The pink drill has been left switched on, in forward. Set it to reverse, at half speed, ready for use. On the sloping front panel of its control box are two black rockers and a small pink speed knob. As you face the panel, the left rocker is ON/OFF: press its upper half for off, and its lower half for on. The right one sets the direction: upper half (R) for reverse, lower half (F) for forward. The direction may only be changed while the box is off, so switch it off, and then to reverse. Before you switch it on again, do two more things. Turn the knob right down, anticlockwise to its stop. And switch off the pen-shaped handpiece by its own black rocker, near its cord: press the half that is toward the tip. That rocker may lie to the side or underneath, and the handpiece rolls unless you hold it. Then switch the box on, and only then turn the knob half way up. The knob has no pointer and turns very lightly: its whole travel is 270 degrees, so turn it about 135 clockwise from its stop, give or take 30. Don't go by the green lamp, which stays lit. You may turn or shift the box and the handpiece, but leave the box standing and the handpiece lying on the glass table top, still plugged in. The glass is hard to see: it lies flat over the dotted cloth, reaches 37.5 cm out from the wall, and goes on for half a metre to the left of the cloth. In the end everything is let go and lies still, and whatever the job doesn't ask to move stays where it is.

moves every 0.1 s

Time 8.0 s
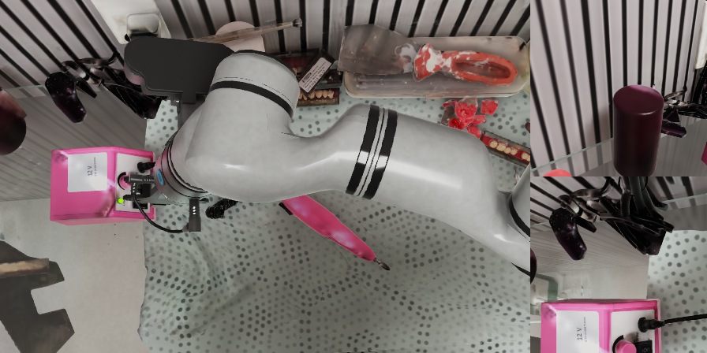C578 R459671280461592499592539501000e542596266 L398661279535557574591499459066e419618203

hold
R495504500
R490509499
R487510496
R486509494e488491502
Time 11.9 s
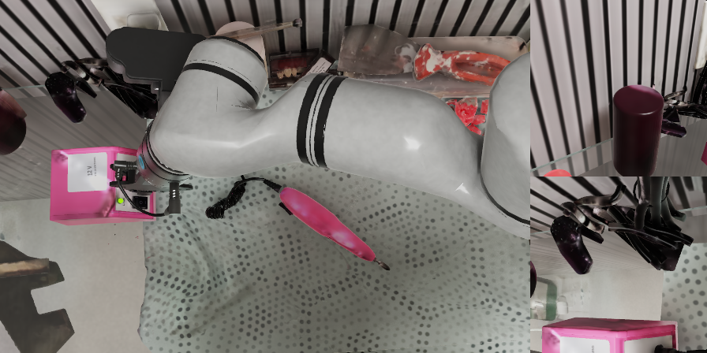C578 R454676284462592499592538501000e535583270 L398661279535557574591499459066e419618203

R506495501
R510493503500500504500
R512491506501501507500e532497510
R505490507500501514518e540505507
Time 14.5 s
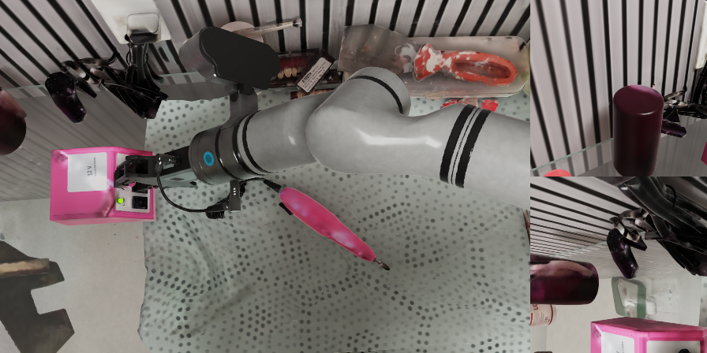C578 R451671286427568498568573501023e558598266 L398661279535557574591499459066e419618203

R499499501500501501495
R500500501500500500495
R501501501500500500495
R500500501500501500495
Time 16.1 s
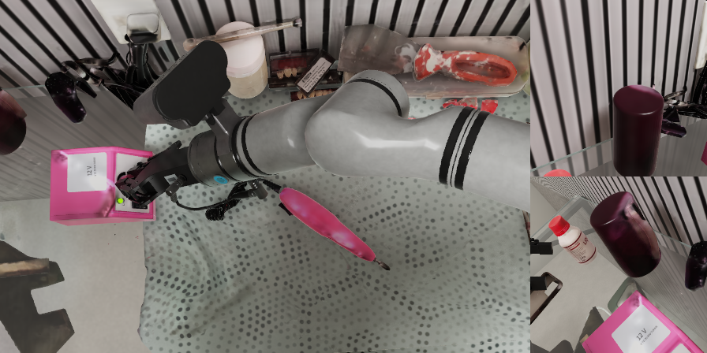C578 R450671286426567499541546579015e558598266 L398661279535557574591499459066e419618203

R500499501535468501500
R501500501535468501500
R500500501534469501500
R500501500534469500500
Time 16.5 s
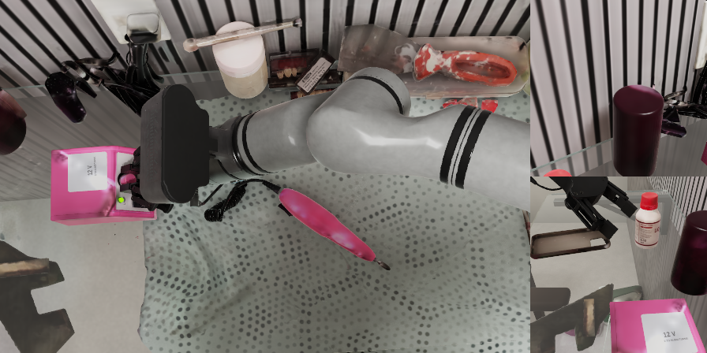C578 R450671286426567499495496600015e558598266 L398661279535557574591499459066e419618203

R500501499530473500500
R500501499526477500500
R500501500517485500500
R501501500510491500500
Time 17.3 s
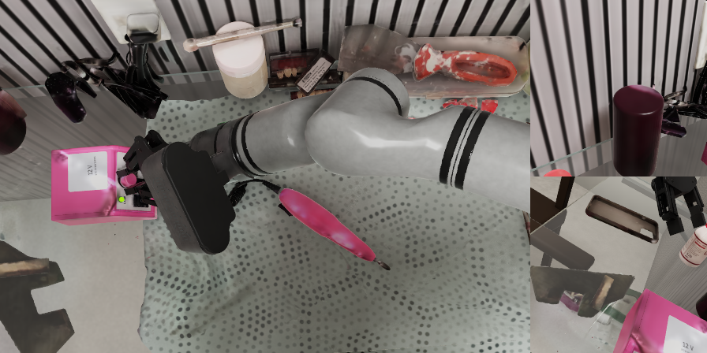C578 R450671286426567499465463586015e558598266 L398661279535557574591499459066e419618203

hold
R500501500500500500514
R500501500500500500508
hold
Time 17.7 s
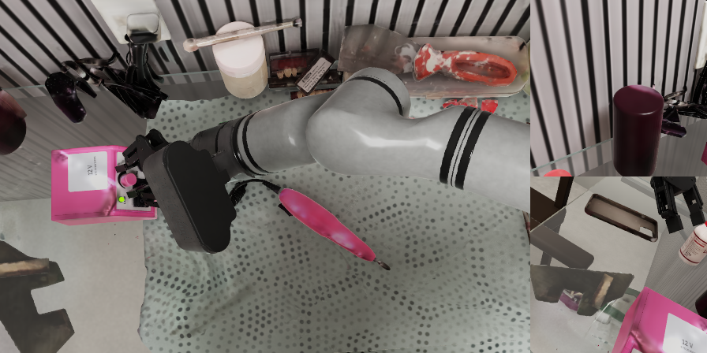C578 R451671286426568499465463586025e558599265 L398661279535557574591499459066e419618203

hold
hold
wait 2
R505495500
R510491500
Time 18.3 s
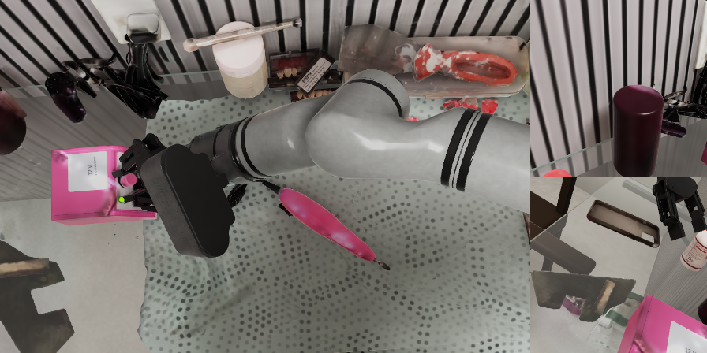C578 R450670285426567498465464586023e559599265 L398661279535557574591499459066e419618203

R520489505499507495500
R525489506497514491500
R525487508500513491500
R527489509500514490500
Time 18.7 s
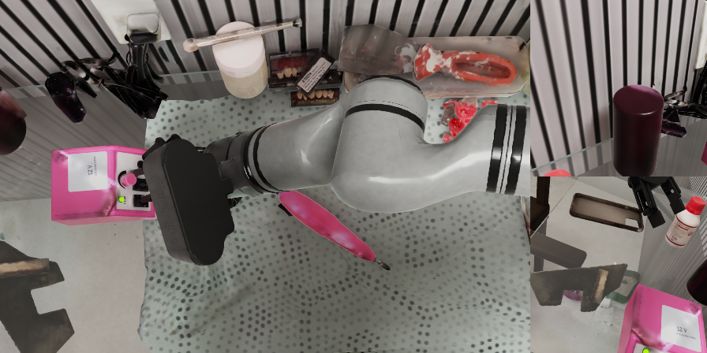C578 R457666284432573505477473593023e565591270 L398661279535557574591499459066e419618203

R529493506498515489508
R528493504498514489508
R529496503497515489509
R528496503497516490505
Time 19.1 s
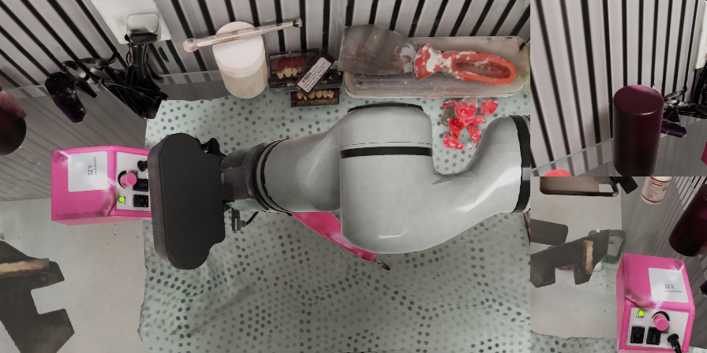C578 R469663283447584514499483598033e566587272 L398661279535557574591499459066e419618203

R528497502497515490507
R528497501496515489505
R528499501496516489506e491499502
R526500499496516490500e490501501
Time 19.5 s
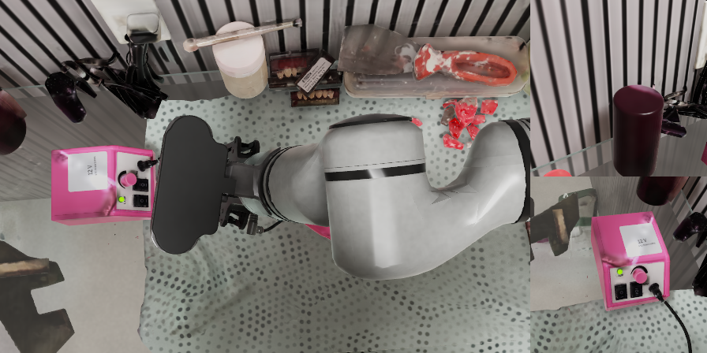C578 R479663283462591518517487598040e563586273 L398661279535557574591499459066e419618203

R525502495495515490500
R524502495495515490500
R524504495495515490500
R522505495495514491500
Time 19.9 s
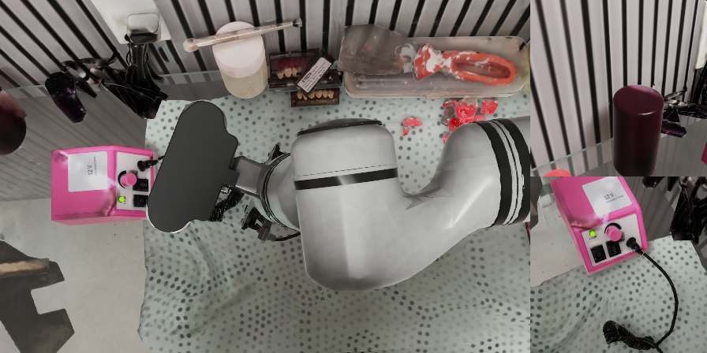C578 R491664281482597518541491591042e558585273 L398661279535557574591499459066e419618203

R514503497497509494500
R511504498497507495500
R511505497497508495500
R511505498497508495500e494506498
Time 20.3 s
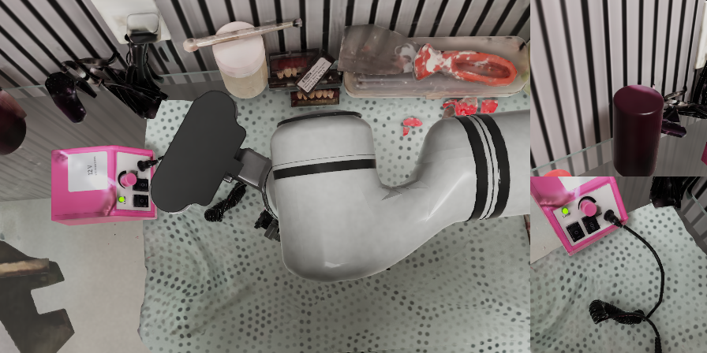C578 R496666280491598515551492586042e556585273 L398661279535557574591499459066e419618203

R508505498498506496500e495505498
R505504498499504498500
R503504499499503498500
R503504500499504498500
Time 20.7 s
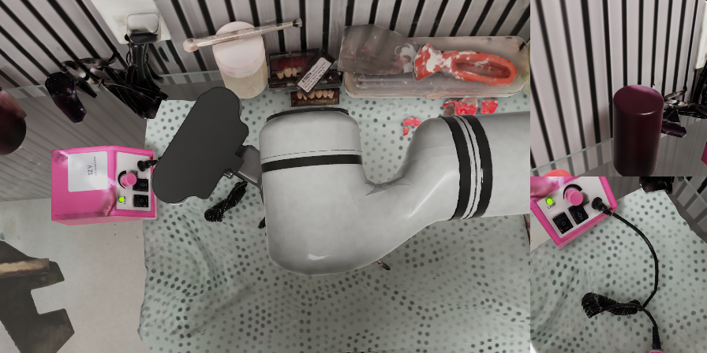C578 R498668280495599513556491582042e554587273 L398661279535557574591499459066e419618203

R503505500499504498500
R502505500499503498500
R502505500498503497500
R502504499498503498500
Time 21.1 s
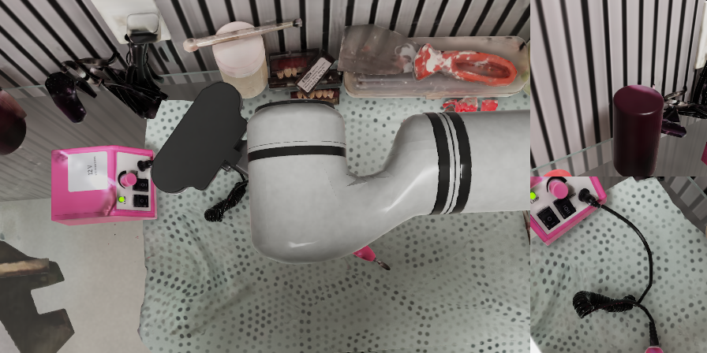C578 R499670280499599512560491580042e552587272 L398661279535557574591499459066e419618203

R501502499
hold
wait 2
R500510501
R499521501500499499500
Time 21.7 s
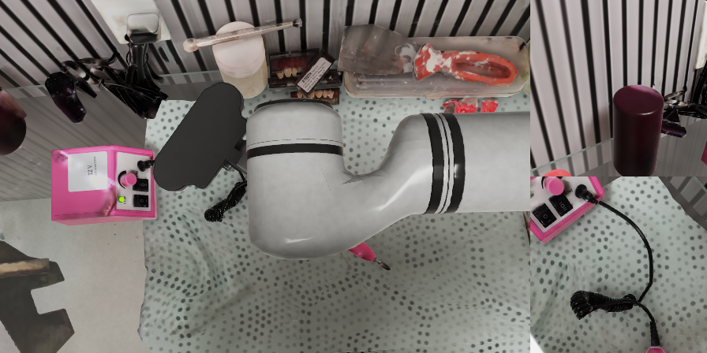C578 R499671280500599511561492579042e552588272 L398661279535557574591499459066e419618203

R499523502
R498521501
R499516502
R499512501
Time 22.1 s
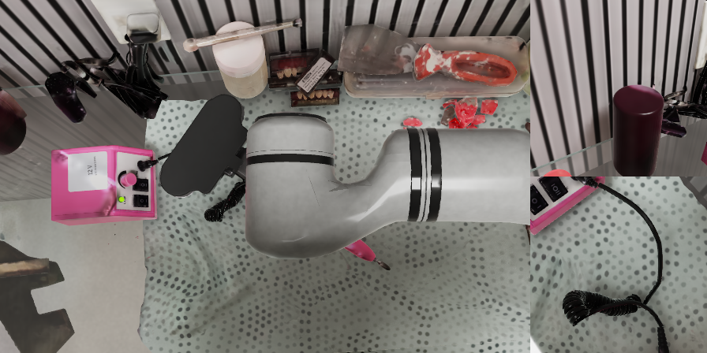C578 R499680281500599511560491580042e551591270 L398661279535557574591499459066e419618203

R499505501501500501493
R500502500501500501493e501496502
R500500501500500500486e500495503
R501498505500500500486
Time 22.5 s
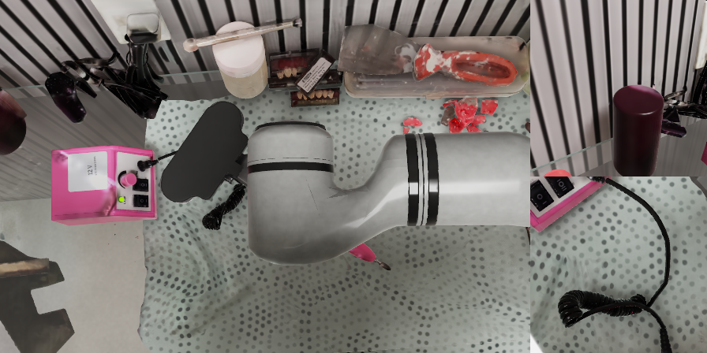C578 R499682280500599510560492580031e551591270 L398661279535557574591499459066e419618203

R501498505501500500486
R502499504501500500486
R502499503501500500493
R501500502500500500493
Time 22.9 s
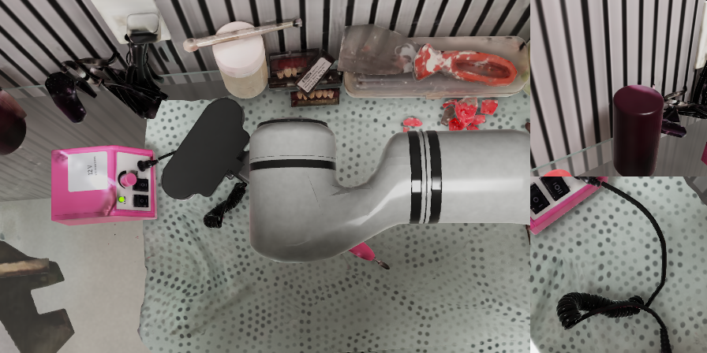C578 R499681281499599511559491580030e551591270 L398661279535557574591499459066e419618203

R500500501500500500511
R500500501500500500511
R500500500500500500509
hold
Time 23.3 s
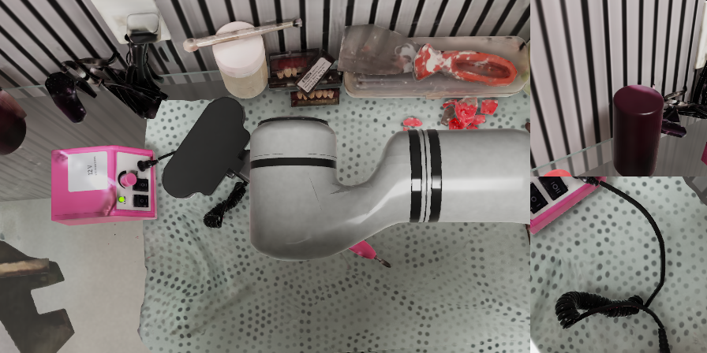C578 R499681281500599511560491580040e552591270 L398661279535557574591499459066e419618203

hold
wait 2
R500492499
R500485498
R497479498498500501500
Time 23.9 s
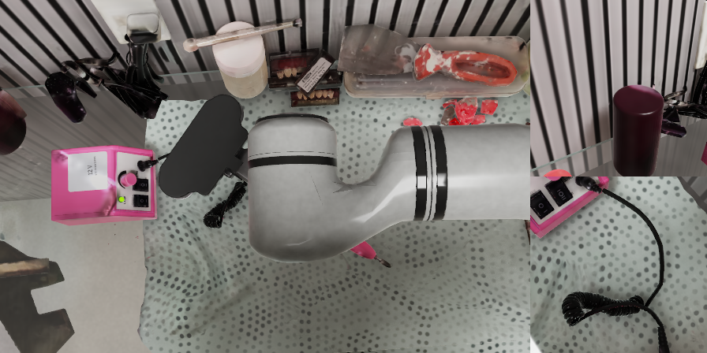C578 R498677280499599510560492580040e552589271 L398661279535557574591499459066e419618203

R494476498495500503500
R485475498493505506500
R479477498492510508500
R486487498495507505500
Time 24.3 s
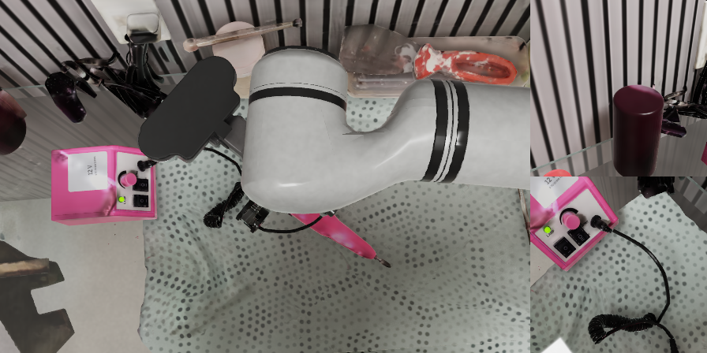C578 R492668279491600502566505575040e552586273 L398661279535557574591499459066e419618203

R497497499
hold
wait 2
R491497500498506502493
R481493501496513505493
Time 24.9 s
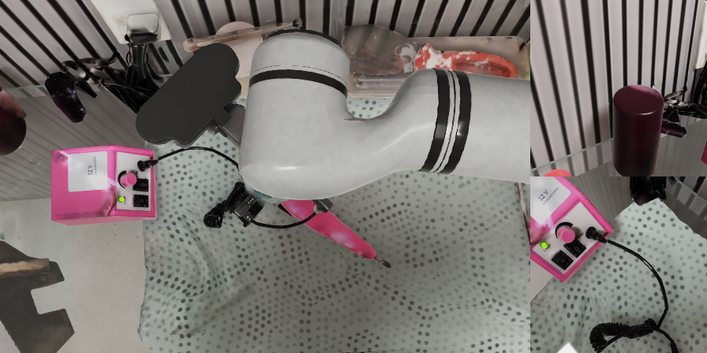C578 R490667280488599501572508569036e552586273 L398661279535557574591499459066e419618203

R474492499495515506486
R472493496495515506486
R470496496495515507486
R470498497495515507486
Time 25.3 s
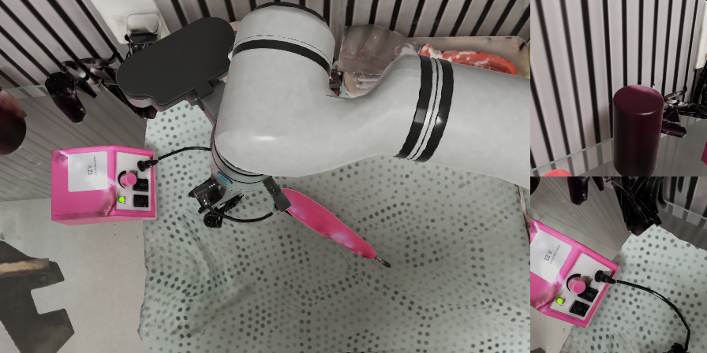C578 R480664281479598498585519550017e548587272 L398661279535557574591499459066e419618203

R471501498495515506488
R471503498495515506491
R471507497495515506493e491503497
R474509497495514506500e494502497
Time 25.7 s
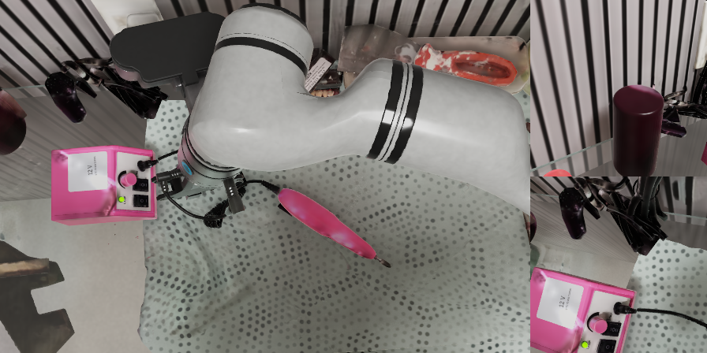C578 R470665282472596497591528530000e545588271 L398661279535557574591499459066e419618203

R483507496497508504500
R487508496498507503500
R489510496497508503500
R490510496497507503500
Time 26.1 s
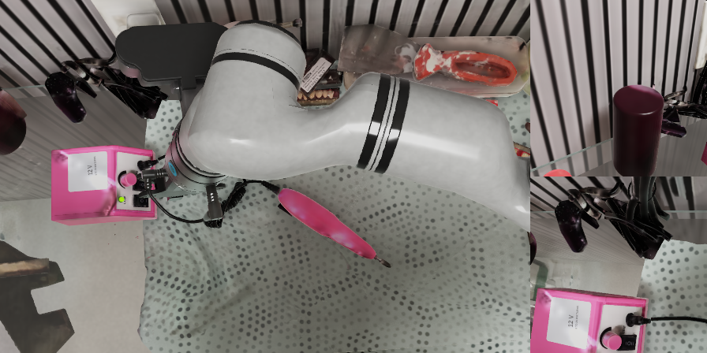C578 R465668282467594498593533516000e544590270 L398661279535557574591499459066e419618203

R491509496498505503500e500499501
R493506496499503502500e500495503
R496503500499503502500
R497503502499503501500
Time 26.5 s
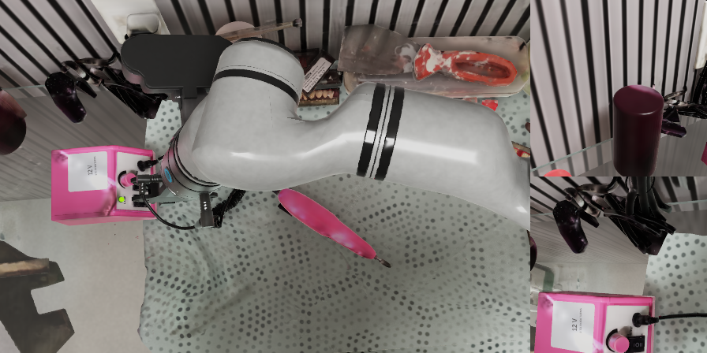C578 R462671281463593498593537509000e544590270 L398661279535557574591499459066e419618203

R498505500499504501500
R496505498499503502500
R495506496499502502500e500497502
R496505496e499493503
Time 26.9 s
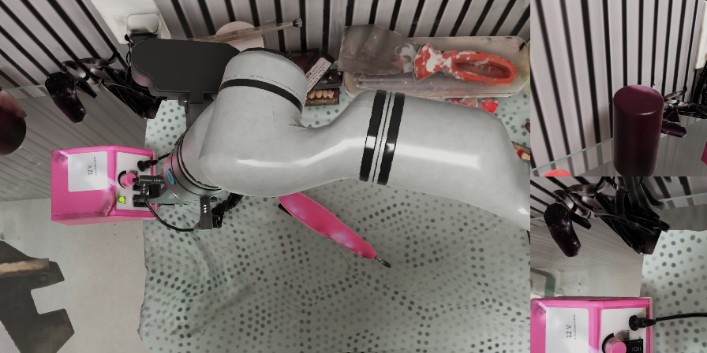C578 R461673280462592498592538504000e545591270 L398661279535557574591499459066e419618203

R498500500
R500499503
R500500501
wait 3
R496504500
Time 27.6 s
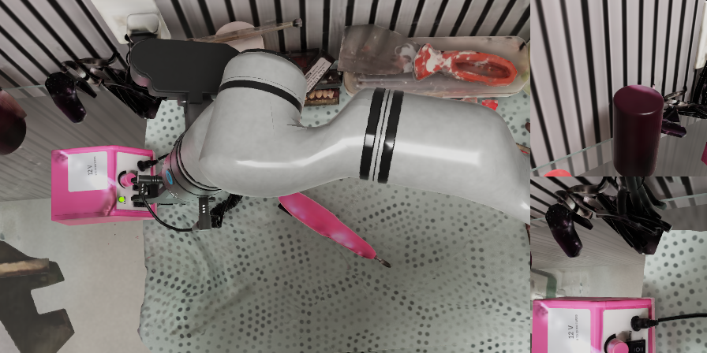C578 R461673281462592499592539504000e544590270 L398661279535557574591499459066e419618203

R491508500
R488510496
R487509493
R490507493e489495499
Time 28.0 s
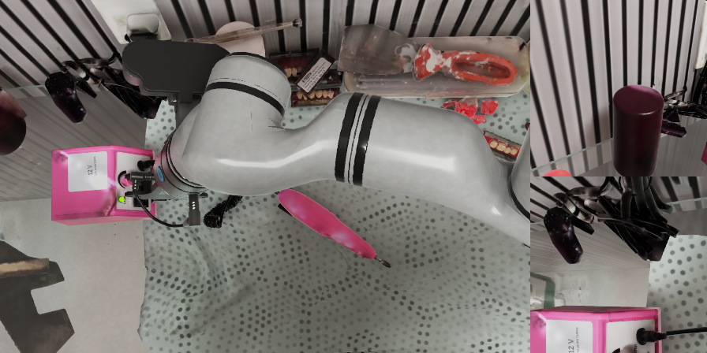C578 R458677282462592500592538504000e540590269 L398661279535557574591499459066e419618203

R492504493e492493501
R495501497
R498501501
R498502498
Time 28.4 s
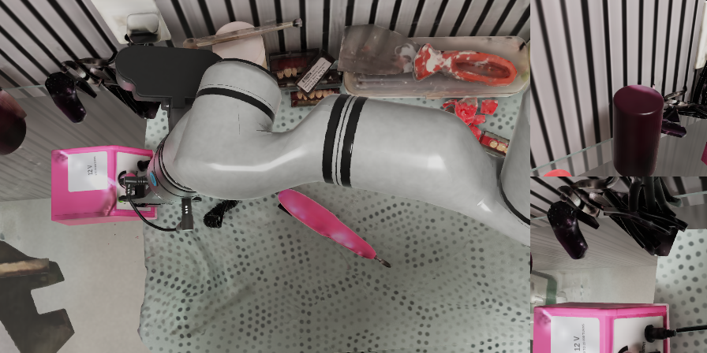C578 R456678281462592499592538504000e539588269 L398661279535557574591499459066e419618203

R497501497
R497501495e495493502
R496501495e495492503
R501496497
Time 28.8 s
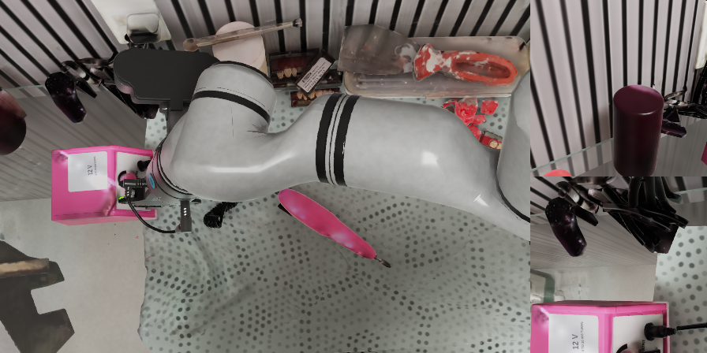C578 R456678280462592499592538504000e538586270 L398661279535557574591499459066e419618203

R504493499
R508492503499501504500
R510491506499501507500
R503490509502497512515
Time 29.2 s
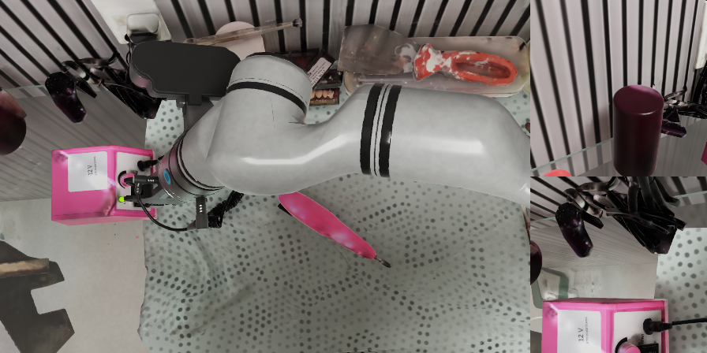C578 R457674281454589498589546506001e546587272 L398661279535557574591499459066e419618203

R495488511504492515515
R494489511505491515521e527510497
R495490510505492515511
R496495507506493513506
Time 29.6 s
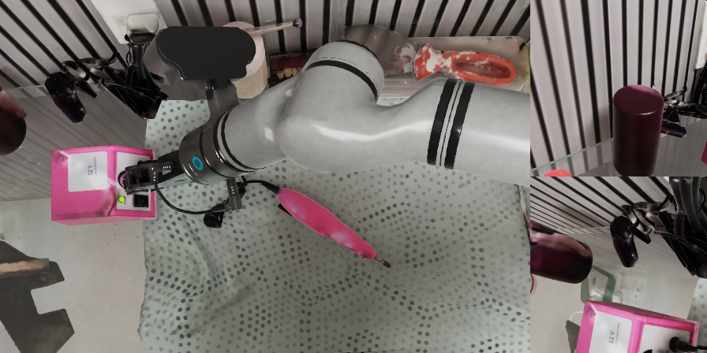C578 R455670285437578498575561524023e556591270 L398661279535557574591499459066e419618203

R497498505504495511500
R497498504504495509500
R497499501501498506500
R494501496501498505500
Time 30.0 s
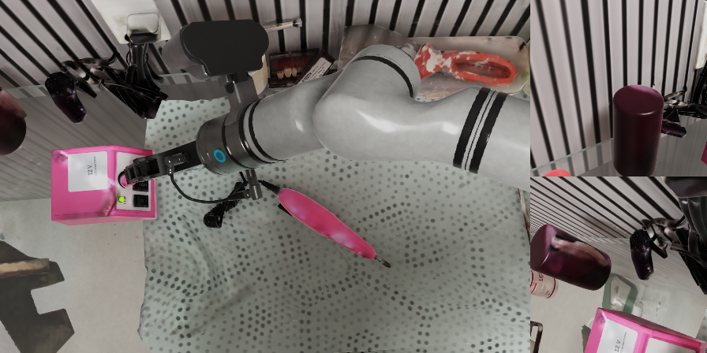C578 R455669288430571498567567532023e560596267 L398661279535557574591499459066e419618203

R492502496503496505500
R493501496502496505500
R495500495500498503500
R497501495
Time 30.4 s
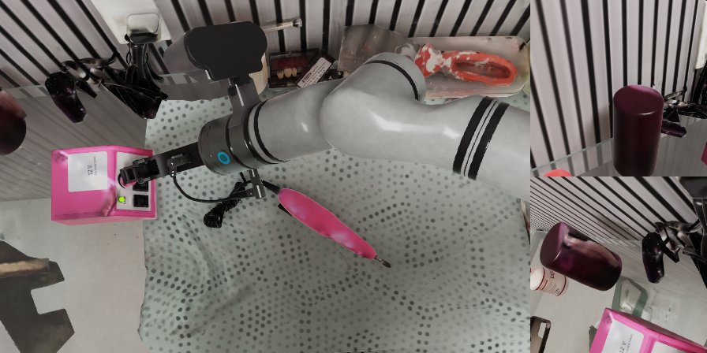C578 R453669288426568498562569537023e560599265 L398661279535557574591499459066e419618203

R497500495
R497500495
R497500495
R498500496
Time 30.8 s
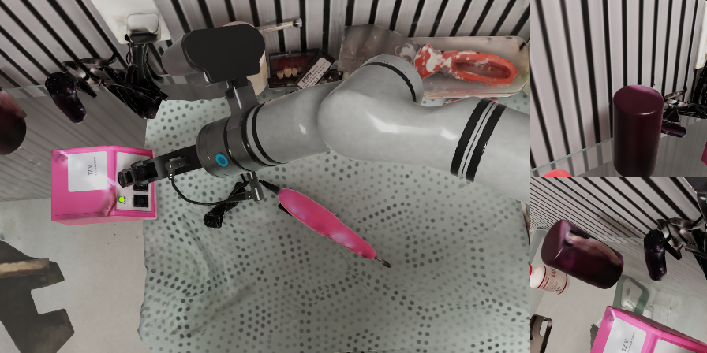C578 R453670287426568497562569537023e560599265 L398661279535557574591499459066e419618203

R499500498
hold
hold
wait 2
R498502500
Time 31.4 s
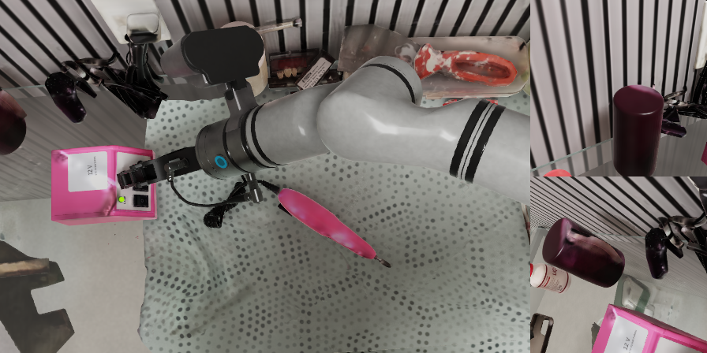C578 R453670287426568497562569537023e560599265 L398661279535557574591499459066e419618203

R497503500
R496503499
R496501500
R496501500
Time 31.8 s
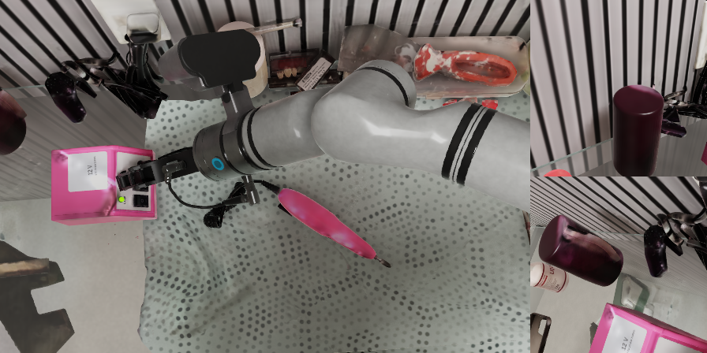C578 R452671286426568497562569537023e558600265 L398661279535557574591499459066e419618203

R496501501
R497500500500500500495
R498499500500500500495e499496503
R499499500500500500495
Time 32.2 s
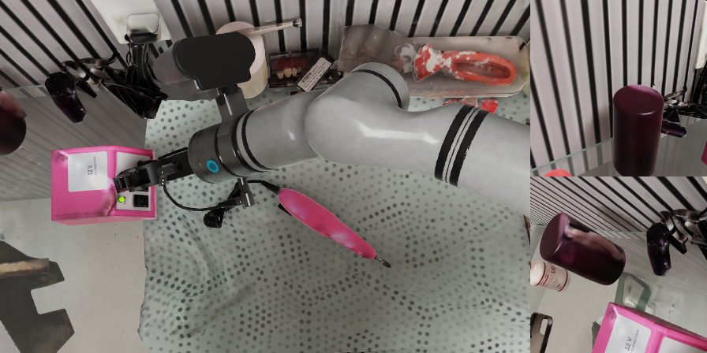C578 R450672285426567496562570536019e557600265 L398661279535557574591499459066e419618203

R500499503501500500495
R501499505501501500495
R501499504501501500495
R501499503501500500495
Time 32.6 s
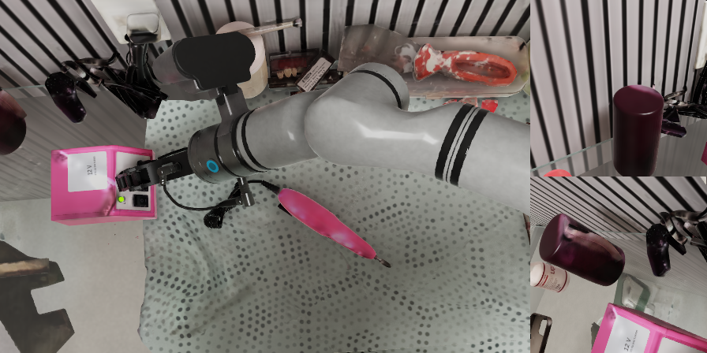C578 R451671286426568497562569537015e557599265 L398661279535557574591499459066e419618203

R501500502500500500495
R500500501500500500495
R500500500498502500509
R500500500495504500500
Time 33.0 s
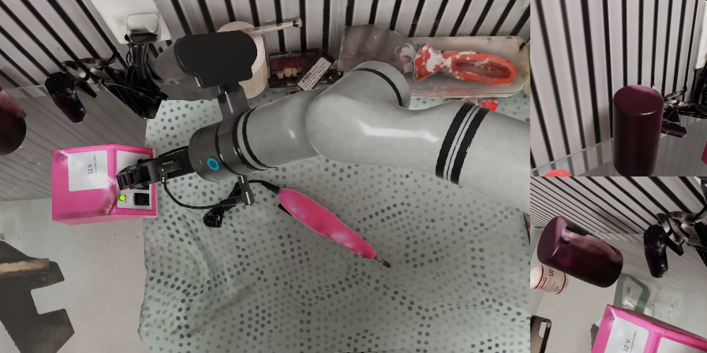C578 R451671286426568497563570534015e557599265 L398661279535557574591499459066e419618203

R500500500490509500500
R500500500485514500500
R499500499481518499500
R499500499478520499500e500494504
